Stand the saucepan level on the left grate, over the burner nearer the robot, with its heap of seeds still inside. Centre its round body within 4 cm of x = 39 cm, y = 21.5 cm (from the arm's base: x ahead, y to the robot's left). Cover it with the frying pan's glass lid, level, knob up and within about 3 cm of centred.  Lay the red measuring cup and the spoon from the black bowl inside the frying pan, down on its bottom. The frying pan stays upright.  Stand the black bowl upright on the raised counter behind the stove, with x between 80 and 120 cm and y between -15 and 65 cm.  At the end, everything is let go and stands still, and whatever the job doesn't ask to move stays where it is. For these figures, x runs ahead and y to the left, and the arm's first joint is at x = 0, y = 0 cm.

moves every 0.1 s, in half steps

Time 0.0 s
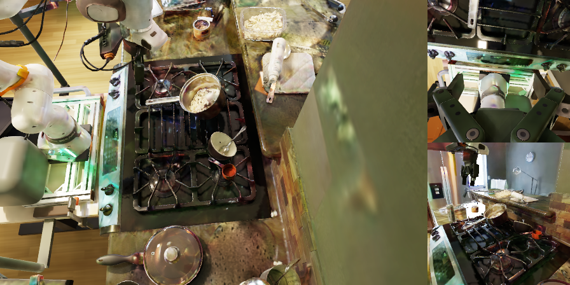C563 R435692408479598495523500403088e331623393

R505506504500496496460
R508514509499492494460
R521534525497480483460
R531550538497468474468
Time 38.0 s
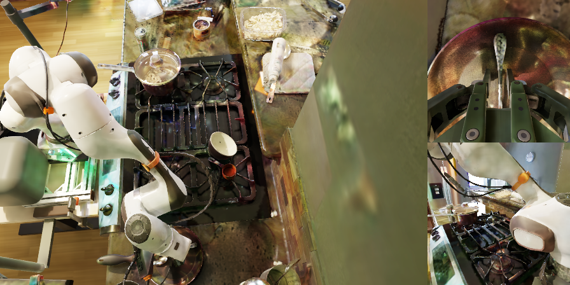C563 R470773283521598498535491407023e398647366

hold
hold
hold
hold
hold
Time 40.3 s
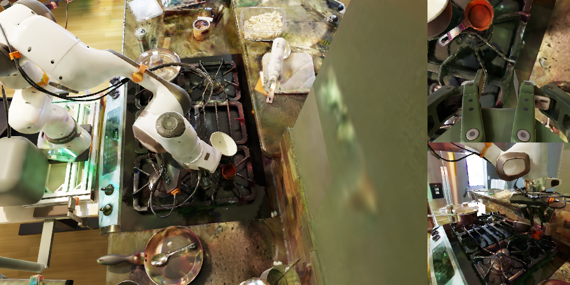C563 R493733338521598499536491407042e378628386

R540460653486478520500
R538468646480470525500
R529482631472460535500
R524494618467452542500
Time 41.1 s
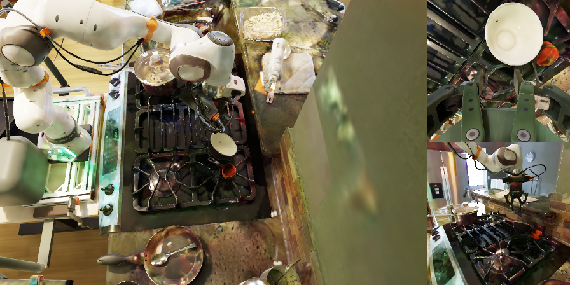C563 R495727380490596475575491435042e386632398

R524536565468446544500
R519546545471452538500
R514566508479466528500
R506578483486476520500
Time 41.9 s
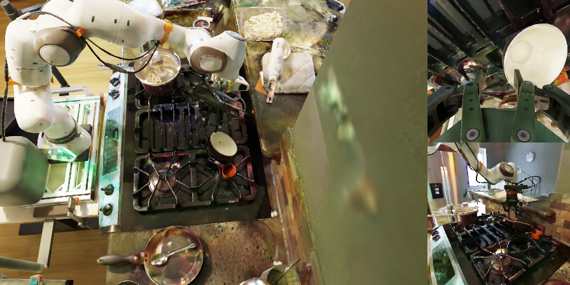C563 R494740385477588458588501453042e397640405

R511514491499490498500
R512514493499490498500
R510514494499492498500
R510514494500492500500
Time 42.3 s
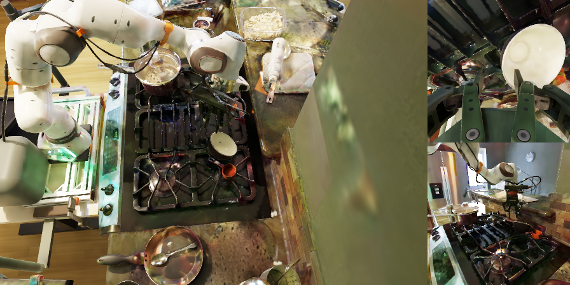C563 R495741384478588458589500455042e397640405

R509512495500492500500
R507510496
R505506497
R502504499
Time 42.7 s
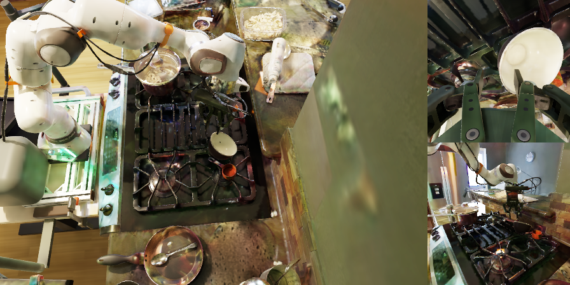C563 R496742384480588457590500457042e397640405

hold
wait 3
R499510494
R497522488
R493540481
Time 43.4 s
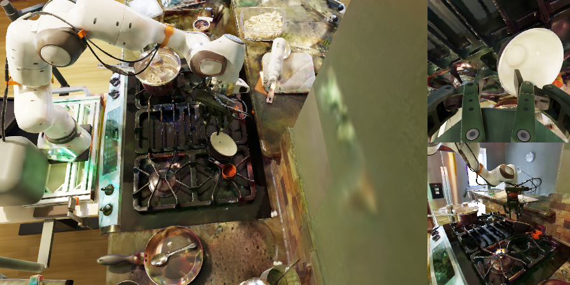C563 R496743383480588457591500457042e398640405

R491554473
R490554475
R491546477
R493528488
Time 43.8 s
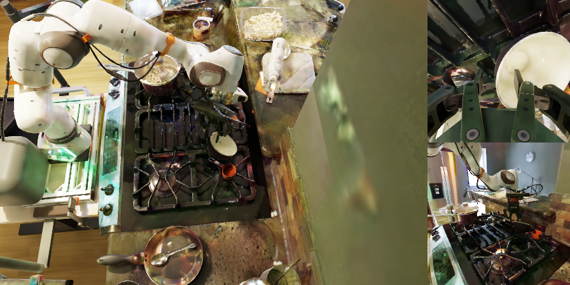C563 R495751379479588457591501458042e399642404

R497512495
R497502499497502499460
R498498501497502499460
R498498501497502499461
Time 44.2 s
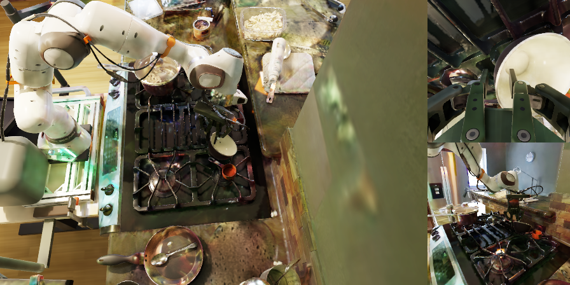C563 R495752379479588457591501458025e400642404

R498498501499502498470
R499498503499502498479
R499498503499502498489
hold
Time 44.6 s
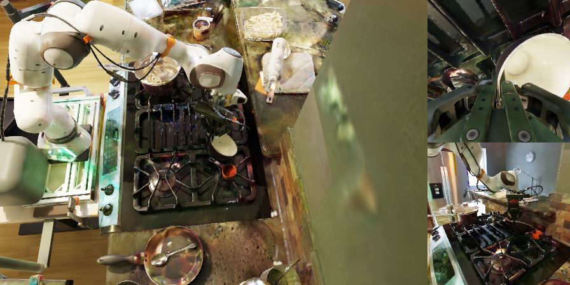C563 R495752379480588457591501458004e400642404

hold
hold
hold
hold
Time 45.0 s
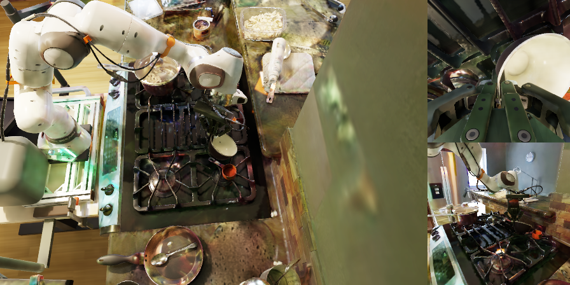C563 R495752379480588457590500457004e400642404

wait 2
R498486501
R498472504
R496446509
R495422512
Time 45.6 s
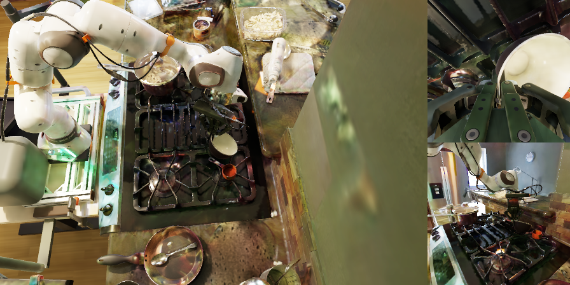C563 R495750380481588457590499457004e398641404

R495400515505500493496
R496386516509500488496
R502372520519500473496
R501366522528500461496
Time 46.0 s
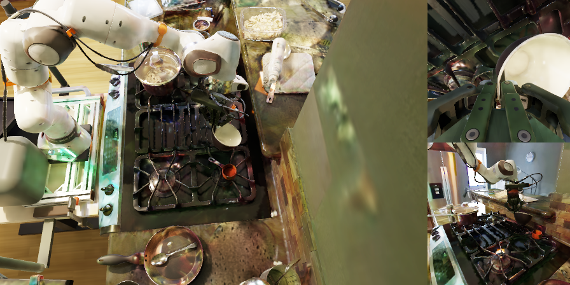C563 R498736382490591460590491458004e391636402

R508364530536500450496
R512364532541500444496
R534380536537500449496
R557398539534500455496
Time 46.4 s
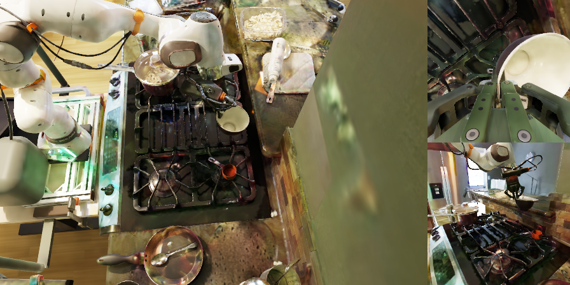C563 R504716386516596475585474455004e378628397

R593432541524500470496
R624460544517498481496
R658482543510498490496
R687494544507496496496
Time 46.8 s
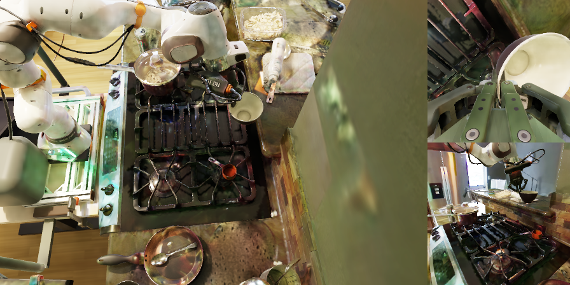C563 R517709392527595483581468451004e381630398

R696504544503494501496
R691510540502494503496
R664520532503494505496
R640526526503494505496
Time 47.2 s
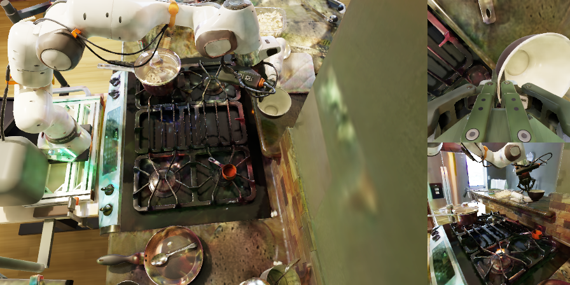C563 R540710397528594482580467451004e401643403

R602538517505494504496
R573546511505494504496
R547544505505494504496
R528538505506494506496
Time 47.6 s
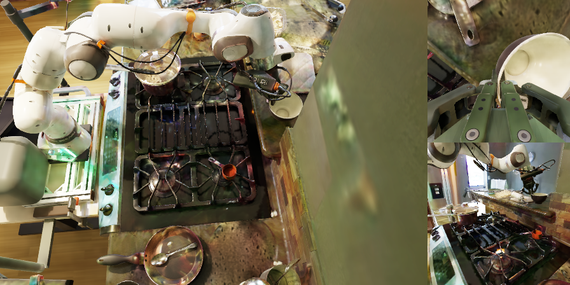C563 R549718398528594481580466451004e411654404

R516528504507494505496
R512520505508494502496
R510510506508494502496
R510504506508494502496
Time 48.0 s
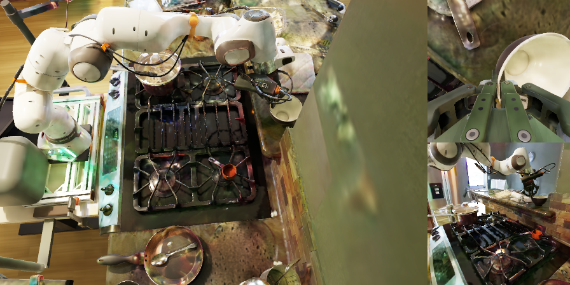C563 R550721398526594480581467451004e412656404

R510500506508494502496
R510500506507494500496
R510500506507494500496
R510500506507494500496
R511500503507494500496
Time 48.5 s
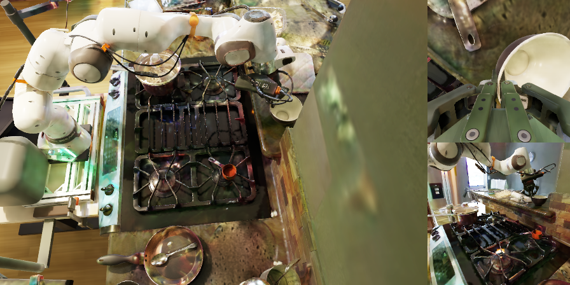C563 R550722399527595483581468451004e413656403

R510500501505494501496
R505500501
hold
R498500504
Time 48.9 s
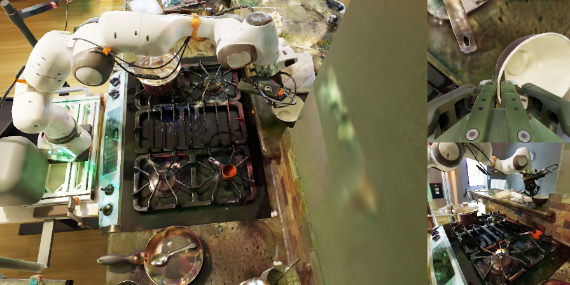C563 R552722398527595485582469453004e414658402

R493500504
R494498501
R495498499
R496500498
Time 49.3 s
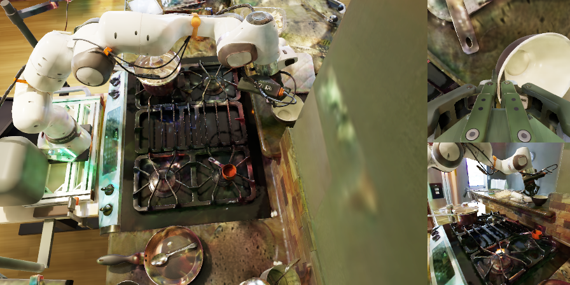C563 R552722399526595485583470453004e414658402

R497500499
hold
R497500499499502498528
R497500499499502498528
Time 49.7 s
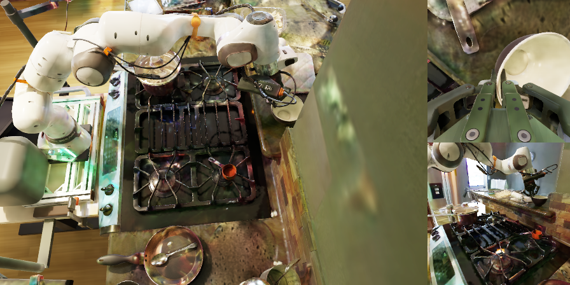C563 R552722399526595485583470453011e414658402

R497500499499502498525
R497500499499502498517
R497502499500502500508
hold
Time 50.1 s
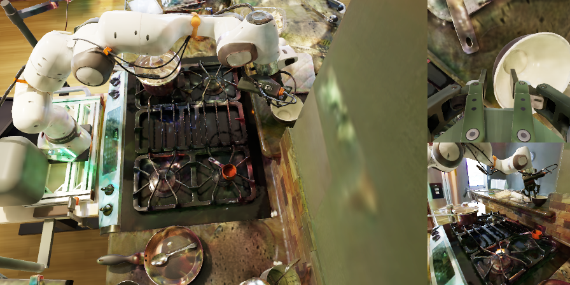C563 R552721399526595485583470453032e414658402

R497502499
R497502499
R497502499
R497502499
R497504499
hold
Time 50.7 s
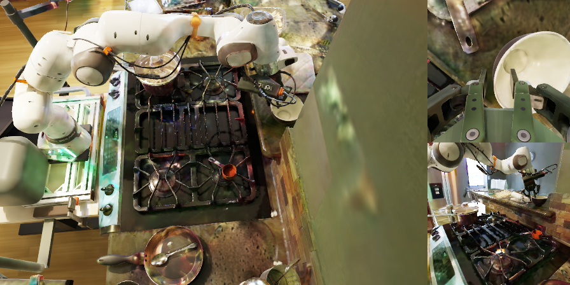C563 R551721399526595485582470452032e414658403

R494490501
R491476505
R483444507
R474420511
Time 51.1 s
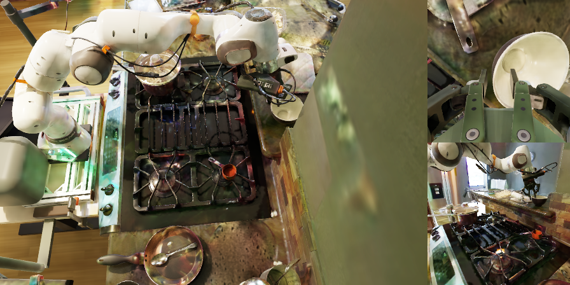C563 R551718399528595485582469452032e413656403

R460420502502512503540
R449430492506524506540
R440462472513544506540
R433490456518560508540
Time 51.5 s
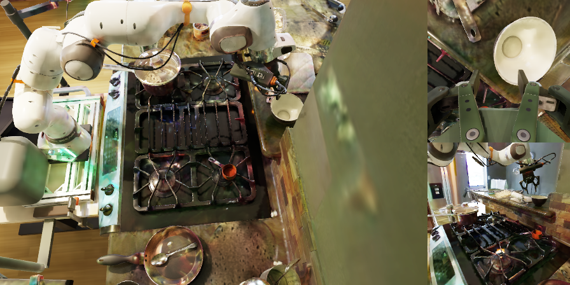C563 R546707398525596485574471440056e409651402

R426510443524572509535
R418516439528580509527
R416514438530584508518
R411512438530584508510
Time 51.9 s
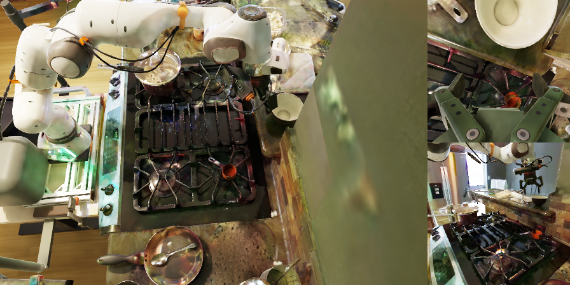C563 R536710388518598489544482412087e404646400

R410514436531584510500
R408516437531582510500
R410536425527570507500
R413554414523560508500
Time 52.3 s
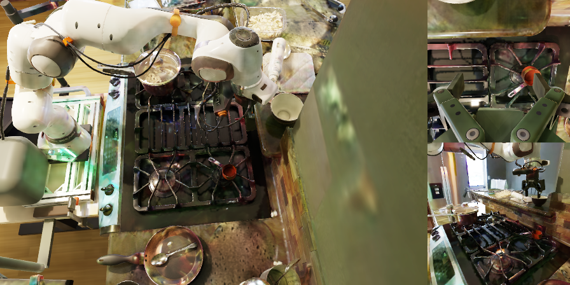C563 R525713375511599496506496400087e399641395

R422576404516540504500
R433590400512524500500
R443602401506512499500
R451606403
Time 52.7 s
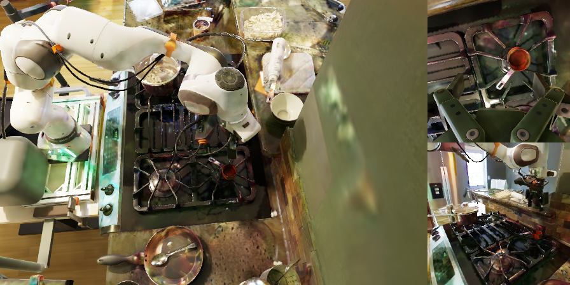C563 R514727358508600499489500401087e395638391

R466604425502496496500
R479600443502492496500
R497594467502492496500
R512590484501490497500
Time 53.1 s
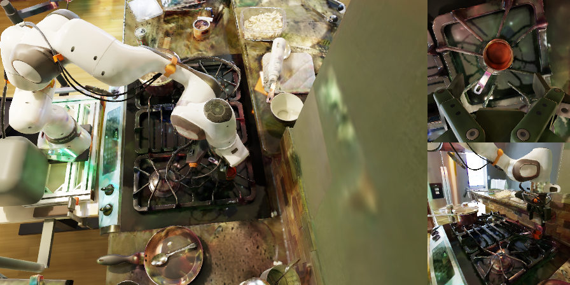C563 R508742349508600500487501401087e396638389

R520572495501490497500
R526556501500490496500
R527532503500492496500
R524516502501492495500
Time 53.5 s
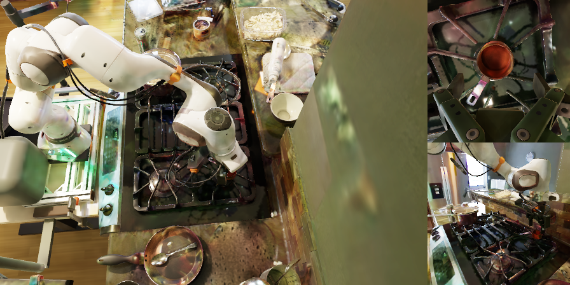C563 R508750348508600500488501401087e399641389

R523506503502492496500
R522502501502492496500
R522502501501492497500
R522502501501492497500
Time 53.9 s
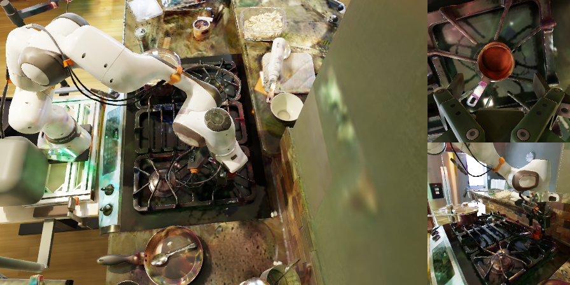C563 R508750349509600500488501401087e399641388

R521502500501492497500
R518502499
R514502496
R510502497
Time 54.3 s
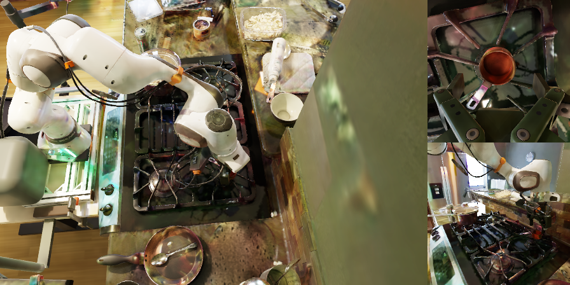C563 R510750349510600501491502400087e400641388

R506502499
hold
hold
hold
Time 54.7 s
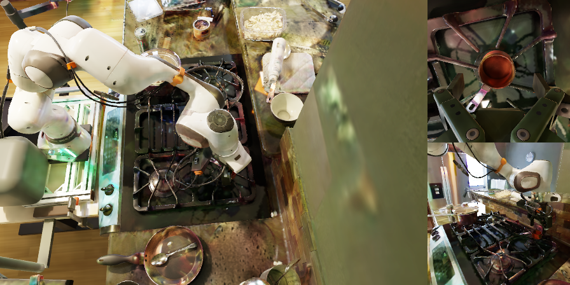C563 R511751349510599501492502400087e401642388

R497498502
R497498502
R497498502
R497498502
R497498502
R497498502
R497498502
R497498502
R497498502
R497498502
R497498502
R497508502
R498518501
R501534502
R504550500
R506554499
R510550497
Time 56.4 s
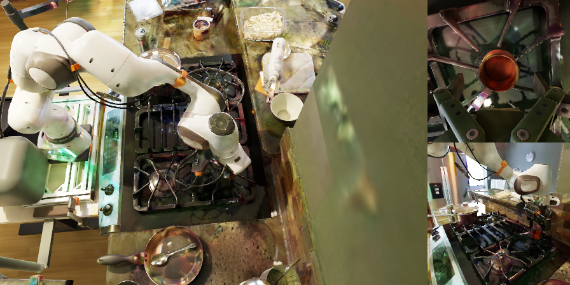C563 R510755349508600502491502400087e402644388

R513534495
R514522492
R514512492497500495460
R514508492499500494460
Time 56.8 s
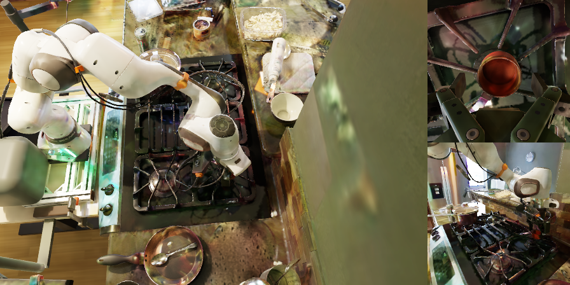C563 R510758350508600502491502400079e403645388

R514508492499500494460
R512508493498498497460
R509508492498498497460
R506508494499498498460
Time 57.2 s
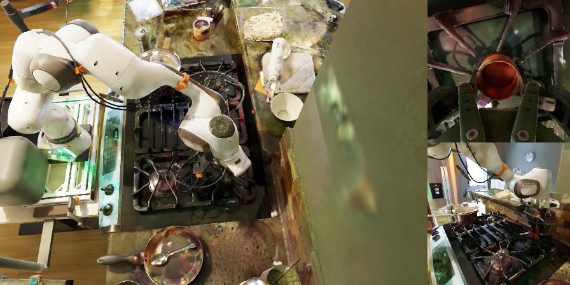C563 R512758349510600501491502400051e403645387

R504506495499498498460
R501506497500498500460
R502506499500500500460
R500506500
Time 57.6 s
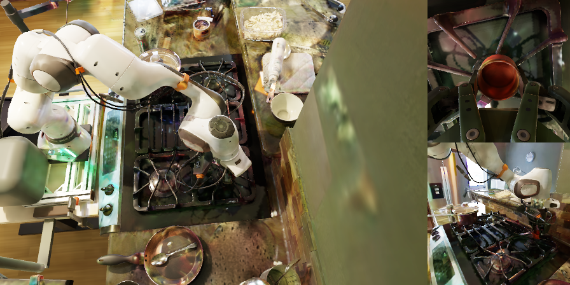C563 R512758349510599501491502400051e403645387

R500506500
R500506500
R500506500
R497494499
R496480500
R489450497500498500490
R483418494
R467404475498490501490
R449400456499484503490
R427424422499470505490
